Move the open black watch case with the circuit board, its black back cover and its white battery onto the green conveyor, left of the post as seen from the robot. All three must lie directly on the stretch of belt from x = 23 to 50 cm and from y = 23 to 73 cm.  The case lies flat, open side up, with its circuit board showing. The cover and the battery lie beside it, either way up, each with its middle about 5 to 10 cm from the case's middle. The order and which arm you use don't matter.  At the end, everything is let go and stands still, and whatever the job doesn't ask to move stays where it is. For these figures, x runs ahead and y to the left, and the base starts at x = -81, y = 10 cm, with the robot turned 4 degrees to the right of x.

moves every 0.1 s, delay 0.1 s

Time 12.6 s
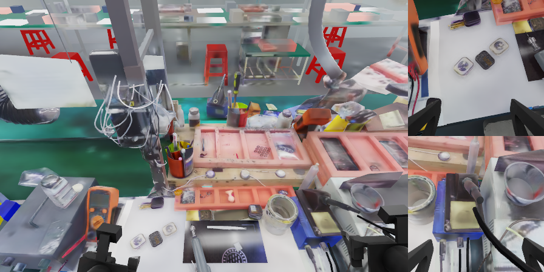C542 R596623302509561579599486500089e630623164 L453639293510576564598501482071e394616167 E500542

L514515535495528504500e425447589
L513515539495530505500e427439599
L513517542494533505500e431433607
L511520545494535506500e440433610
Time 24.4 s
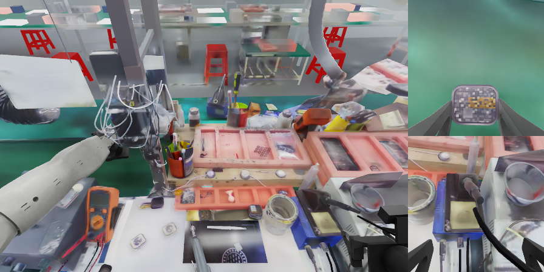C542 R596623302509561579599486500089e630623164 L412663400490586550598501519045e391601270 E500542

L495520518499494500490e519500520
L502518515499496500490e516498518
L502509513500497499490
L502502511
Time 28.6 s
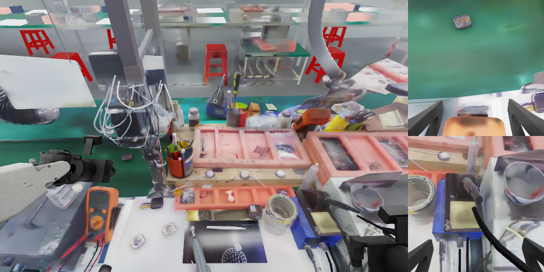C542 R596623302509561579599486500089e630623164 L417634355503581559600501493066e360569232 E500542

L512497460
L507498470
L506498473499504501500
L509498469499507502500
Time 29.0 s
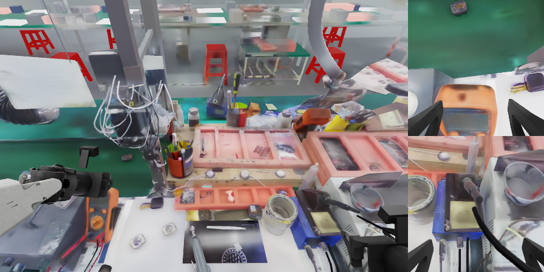C542 R596623302509561579599486500089e630623164 L420634343503581559600501492066e358563225 E500542

L513498472499506501500
L510499475497510502500
L510498479496516504500
L511499477495519506500
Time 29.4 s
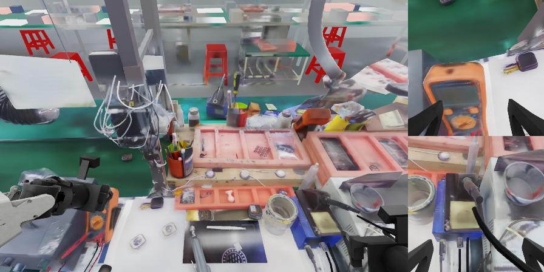C542 R596623302509561579599486500089e630623164 L424635333508582556598504480066e357558220 E500542

L512499476496519506500
L513500477496519505500
L514500477495519505500
L513502477495519506500
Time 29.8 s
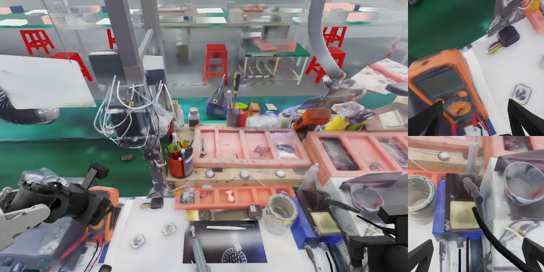C542 R596623302509561579599486500089e630623164 L428635325515586548588510454066e356555218 E500542

L512502477496519506500
L510504476496518505500
L508505475495518505500
L505507475495519506500
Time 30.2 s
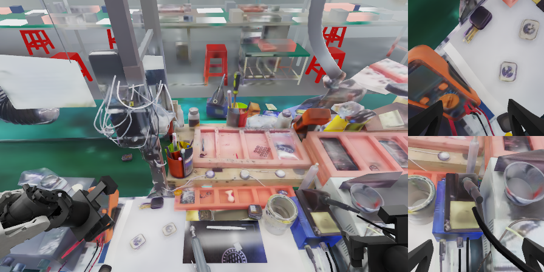C542 R596623302509561579599486500089e630623164 L432637316520590538572513432066e356554216 E500542

L503508475495519506500
L500510476495518506500
L499511477495518505500
L497512478496518505500
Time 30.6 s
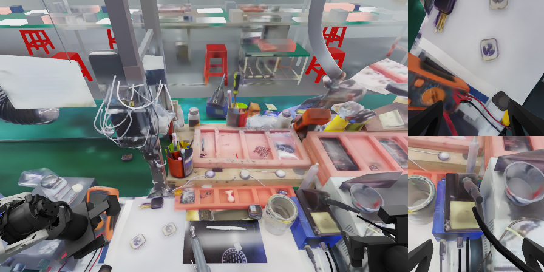C542 R596623302509561579599486500089e630623164 L432641307520594526550514414066e356553215 E500542

L495512479496518505500
L494513480495519506500
L494514481495519506500
L495516483495518505500
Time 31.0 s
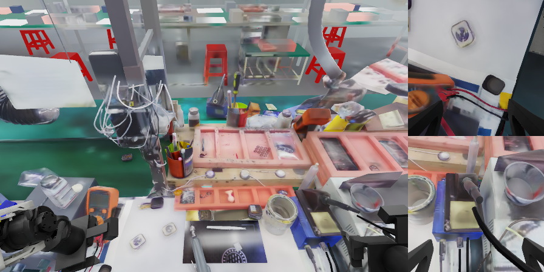C542 R596623302509561579599486500089e630623164 L430646299517597516524511403066e356553214 E500542

L496517485495518505500
L497519487495519505500
L499520488496519505500
L500521491496518504500
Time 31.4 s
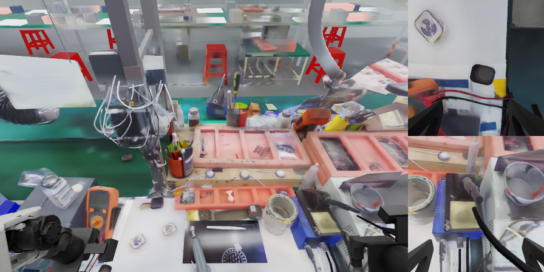C542 R596623302509561579599486500089e630623164 L427653294512599506497507400066e356556216 E500542

L502521493495516504500
L503514498496511503500
L505510500499505500500
L504509499
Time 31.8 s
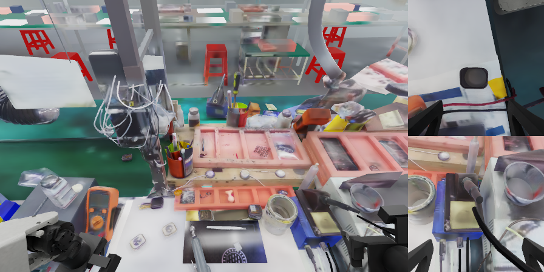C542 R596623302509561579599486500089e630623164 L427661292507600500478501403066e357562219 E500542

L500510498
L500508499
L502506500
L503506500
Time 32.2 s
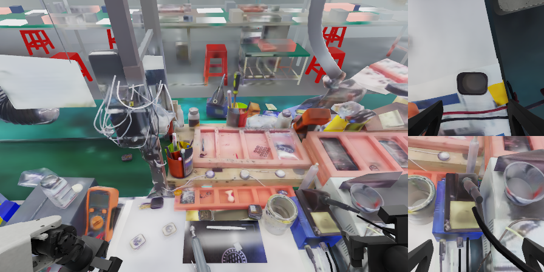C542 R596623302509561579599486500089e630623164 L427665292507600499477501403066e357564220 E500542

L502507499
L502506499
L501502499
hold
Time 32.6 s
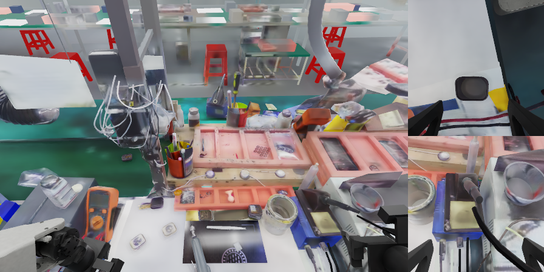C542 R596623302509561579599486500089e630623164 L427667292507600499477501403066e358565220 E500542

L501498500e501504498
L501498500e501504498
L502500497
L502503493
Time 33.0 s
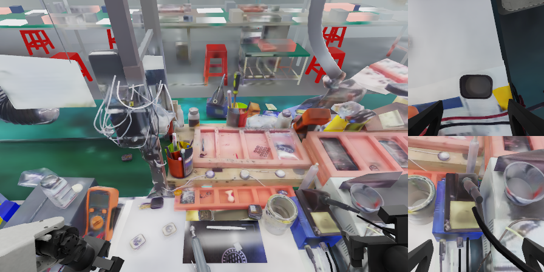C542 R596623302509561579599486500089e630623164 L427667293507600500477502403066e358566220 E500542

L501499499
L500495506
L500495506
hold
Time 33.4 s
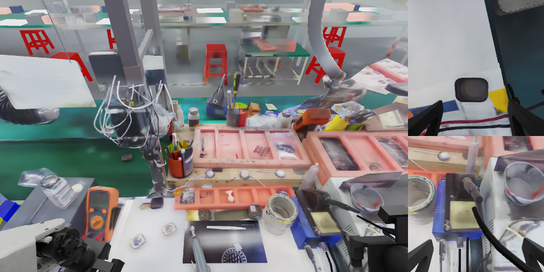C542 R596623302509561579599486500089e630623164 L427667293507600500477502403066e358566220 E500542

L500501497
hold
hold
hold
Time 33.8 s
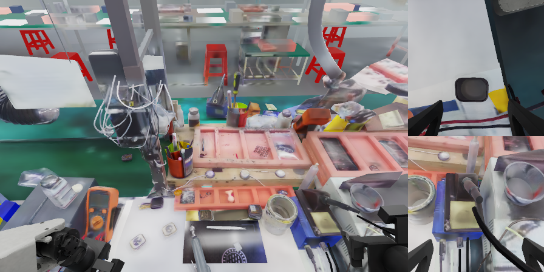C542 R596623302509561579599486500089e630623164 L427668292507600499477501403066e358566220 E500542

hold
L499502501
L498504502
L498506503
L497505504500500501500
L498505503
L499506502
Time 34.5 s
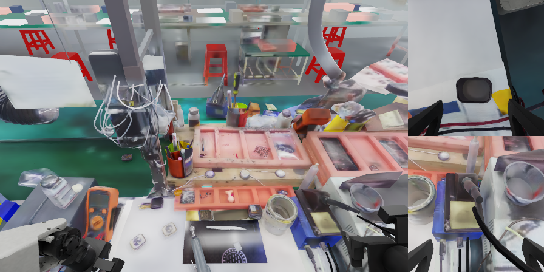C542 R596623302509561579599486500089e630623164 L426670293507600499477501403066e358568221 E500542

L498507502
L498507502
L499506502
L500506501
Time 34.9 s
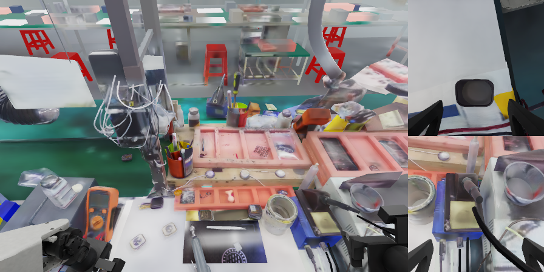C542 R596623302509561579599486500089e630623164 L426672294507600499477500403066e358569221 E500542

L500507500
L500507500
L499505501
L499503501
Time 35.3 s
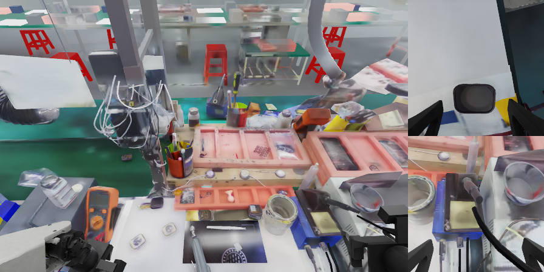C542 R596623302509561579599486500089e630623164 L426675293507600499477500403066e359571222 E500542

L500503501
L500503501
L500503501
L499503501
